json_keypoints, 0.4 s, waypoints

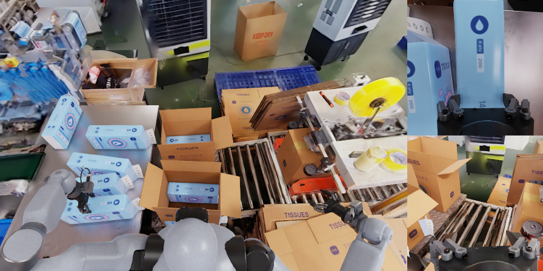R 302 -568 513, 71 39 -58, 50 -87 3, 90. L 246 538 477, 0 0 -100, -99 -10 0, 74. Camera -114 -41 1619, 57 2 -82, 2 -100 -1
{"right": {"points": [216.2, -614.8, 583.1, 274.3, -520.5, 511.3, 329.2, -615.5, 515.0]}, "left": {"points": [246.3, 538.7, 597.4, 199.5, 533.4, 477.5, 292.6, 543.0, 477.3]}}

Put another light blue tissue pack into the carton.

{"left": {"points": [245.7, 537.4, 607.5, 218.0, 534.5, 487.7, 271.1, 539.8, 487.2]}}
